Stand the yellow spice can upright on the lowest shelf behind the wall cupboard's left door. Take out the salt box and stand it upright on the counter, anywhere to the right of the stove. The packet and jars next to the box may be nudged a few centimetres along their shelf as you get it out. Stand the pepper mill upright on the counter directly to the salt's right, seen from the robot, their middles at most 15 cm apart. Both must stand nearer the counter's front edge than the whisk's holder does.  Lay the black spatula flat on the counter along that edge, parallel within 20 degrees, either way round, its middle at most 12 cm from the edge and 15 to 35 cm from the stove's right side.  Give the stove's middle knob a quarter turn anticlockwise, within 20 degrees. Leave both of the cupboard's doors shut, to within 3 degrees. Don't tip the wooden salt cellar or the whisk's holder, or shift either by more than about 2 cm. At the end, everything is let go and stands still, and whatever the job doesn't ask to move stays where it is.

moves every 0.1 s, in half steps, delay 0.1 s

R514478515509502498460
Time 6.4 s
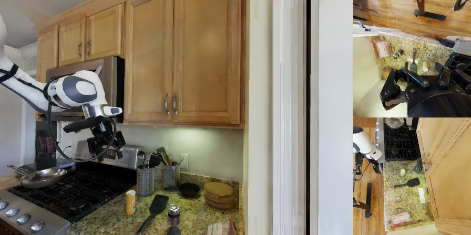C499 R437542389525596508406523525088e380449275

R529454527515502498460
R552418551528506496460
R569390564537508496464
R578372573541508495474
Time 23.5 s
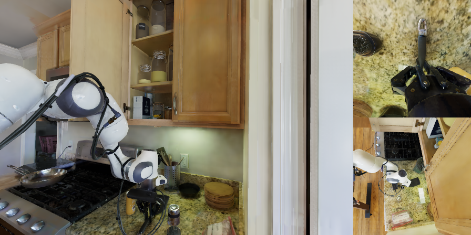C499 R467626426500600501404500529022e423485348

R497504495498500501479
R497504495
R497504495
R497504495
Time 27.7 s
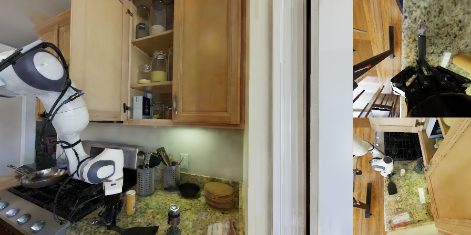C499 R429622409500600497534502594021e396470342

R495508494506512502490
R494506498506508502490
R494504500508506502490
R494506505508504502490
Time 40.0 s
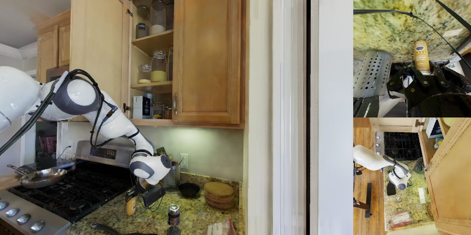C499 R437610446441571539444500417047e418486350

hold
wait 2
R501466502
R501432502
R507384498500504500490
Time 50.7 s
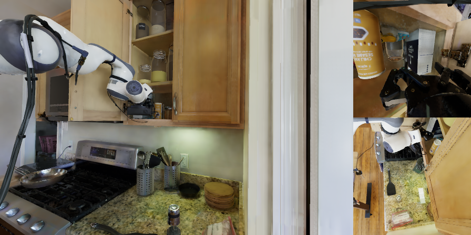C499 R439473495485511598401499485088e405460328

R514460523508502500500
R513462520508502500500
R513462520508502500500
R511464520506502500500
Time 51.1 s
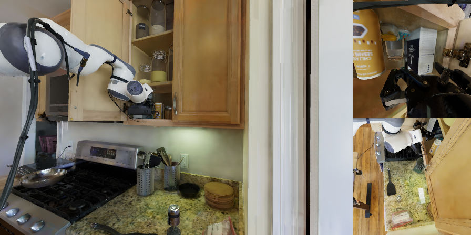C499 R439472496485510598401500485088e405461329

R508466515506502500500
R505472510
R503480503
R502488501
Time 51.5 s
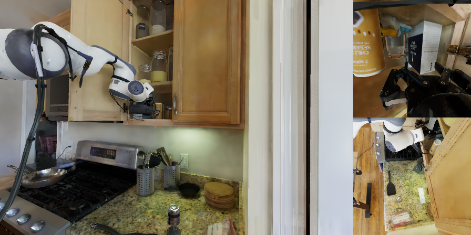C499 R440469498486507599401500486088e406462331

R501496498
hold
R499504498
R499504498
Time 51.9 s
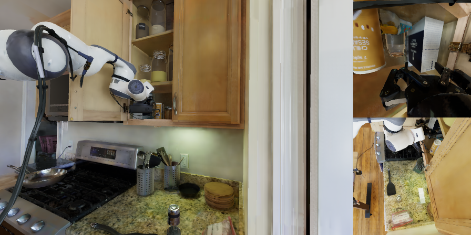C499 R441467499486507599401500486088e406462332

R499504496
R499504496
R499504496
R499504496
R499504496
R499502496
R499502496
R499500496
R497500497
R497498497
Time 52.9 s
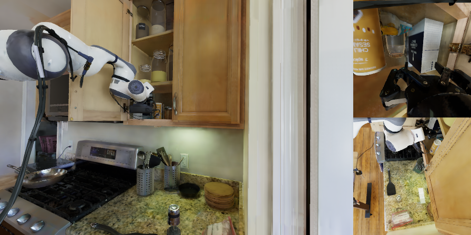C499 R441468499486507599401500486088e406463332

R497498497
R499498498
R501498511
R505498524
R510496536
R517494549501502502500
R518494545
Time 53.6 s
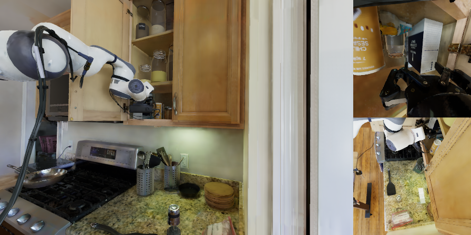C499 R440468499485508599401501485088e406463332

R524492538504508501500
R529488529504510501500
R531484524504512501500
R525484520504508501500
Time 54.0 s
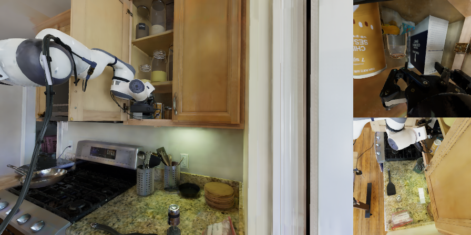C499 R443467502488509599401500488088e406465335

R523486519504508501500
R525490520504506501500
R527492521504506501500
R527492521503506503500
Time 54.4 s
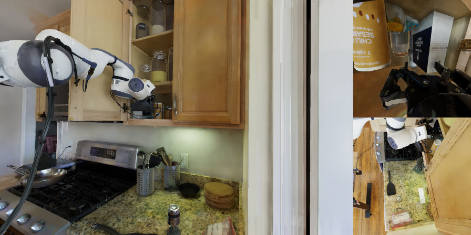C499 R445466502491508599400501491088e406466336

R523494521503506503500
R517496520
R513496519
R513496519
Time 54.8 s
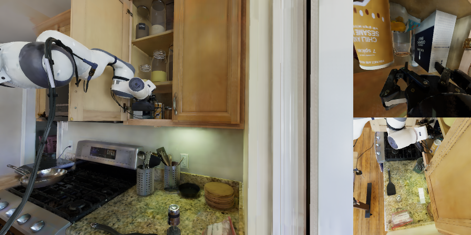C499 R447465502493508599400500493088e406466337

R513496519
R513496519
R511496518
R508496515
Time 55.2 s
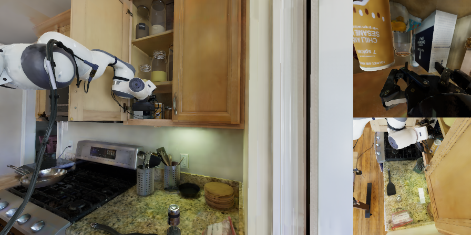C499 R447465503494508599400500494088e407467338

R503496509
R501496504
hold
R497496497
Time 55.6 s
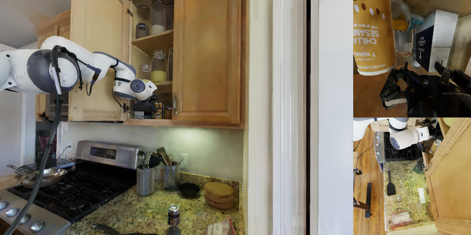C499 R448465505494507600400499494088e407469340

R497498495
R497498495
R495498476
R492500456
R467506457498494499500
R443516460499490498500
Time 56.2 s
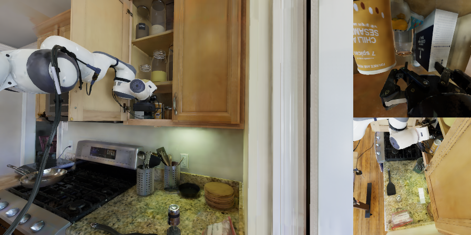C499 R448465504495506600400499495088e407469339

R428522468499486498500
R422526473499484498500
R434522476499486498500
R449518476499488498500
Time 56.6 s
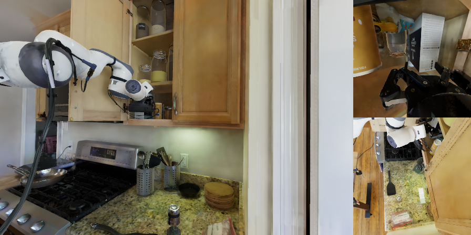C499 R440466503491507599400499491088e405466336

R465512477499490498500
R476508476501492498500
R482506478501494498500
R485504479501494498500
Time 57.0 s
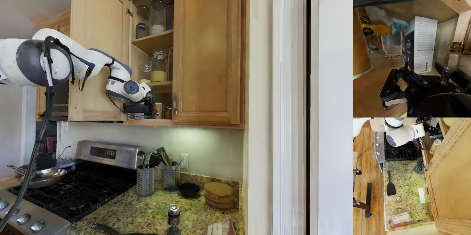C499 R436468503489507599401499489088e405465335

R485504479
R485504479
R489506480
R494508484
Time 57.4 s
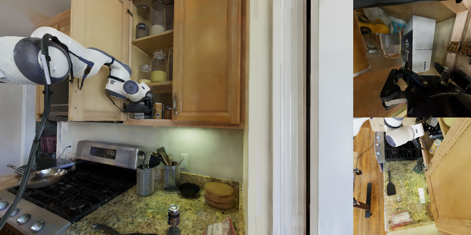C499 R435467502487507599401500487088e404464334

R499510489
R499508496
R500506500
R501502504
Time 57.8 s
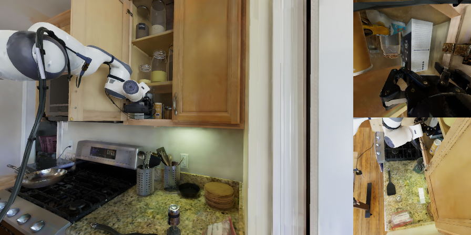C499 R435468500486507599401500486088e404462332

R501498504
R503498505
R503498505
R499496516
R498496529
R496496541
R498498549
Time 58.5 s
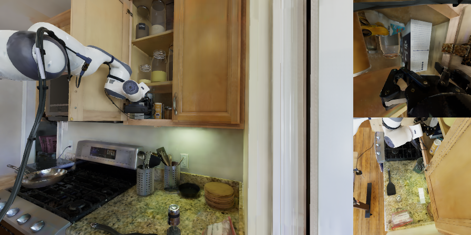C499 R434468500486507599401500486088e404462332

R498502556
R500502556
R504502556
R509500553
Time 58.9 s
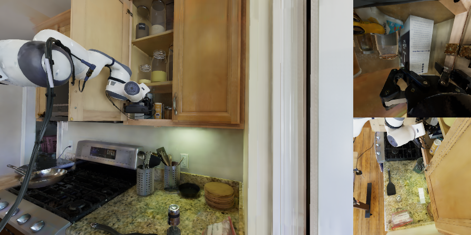C499 R433468505484507598401500484088e405466336

R509498553
R511498553
R508498544
R506498535
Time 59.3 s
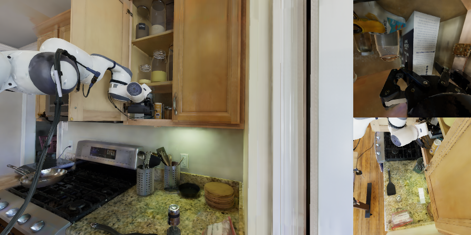C499 R434468508484507598401500484088e406469340

R514498525
R520498516500502500500
R519498514
R524500511
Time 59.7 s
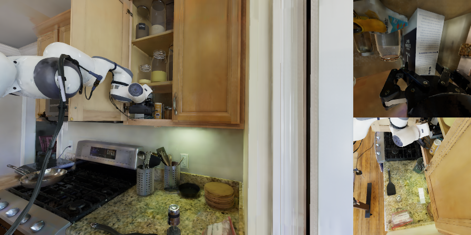C499 R436468511484507599401500484088e407472343

R531500509500500500500
R533500508
R531500509
R533502510
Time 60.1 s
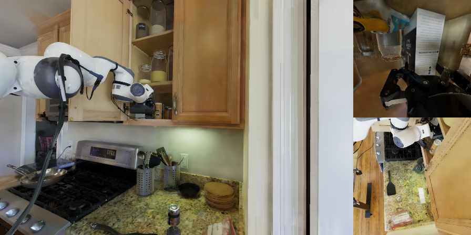C499 R438468510484507598401500483088e407472342

R531502509498500501500
R531502509
R531502507
R526502510
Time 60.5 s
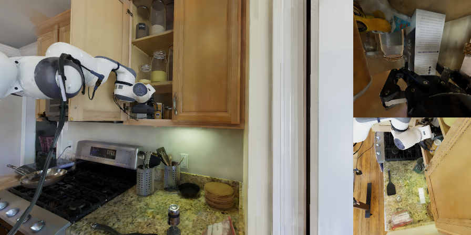C499 R440468510483507598402500483088e408472342

R520502510
R515504513
R513504512
R513504512
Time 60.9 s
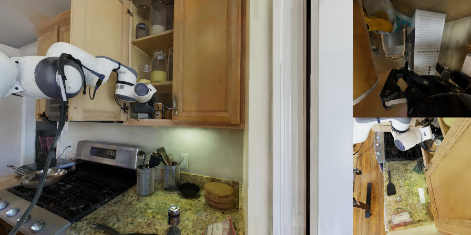C499 R441468509483507598402500483088e409472342

R513504512
R511504512
R509502511
R504502507
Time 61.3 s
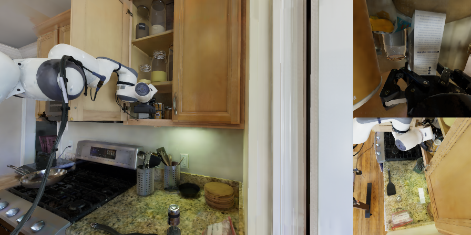C499 R443468510483507598401499483088e409473343

R499500504
R496500501
R496498499
R496498499
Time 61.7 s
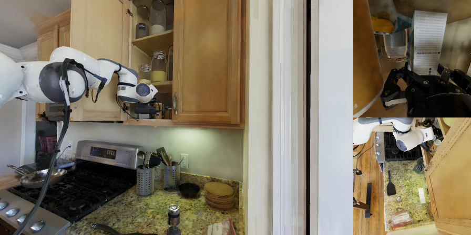C499 R444469511483507598401499483088e410474344

R496498499
R492498498500512500500
R488500499500524500500
R486500504500522500500
R485498508502516501500
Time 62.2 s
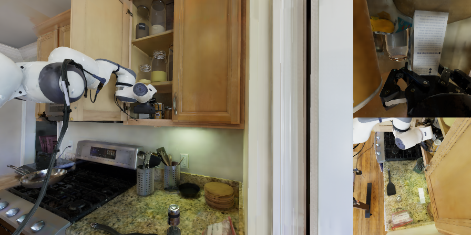C499 R443469512489508599401500489088e408474345

R493498510502508501500
R506498514
R511502514
R509504511
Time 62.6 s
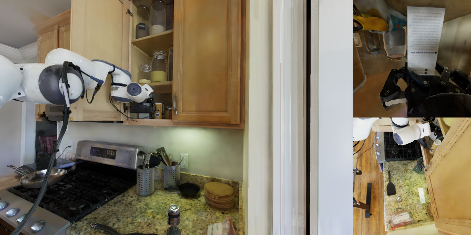C499 R441468513493507599400500493088e406475346

R504502507
R503500505
hold
R502500501500502500460
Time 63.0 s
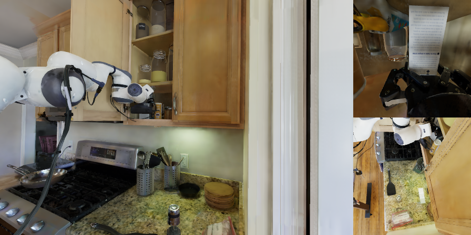C499 R442468514494507600400500494088e406477348

R502502501500502500460
R500502500500502500460
R500502500500500500460
R496502499500500500460
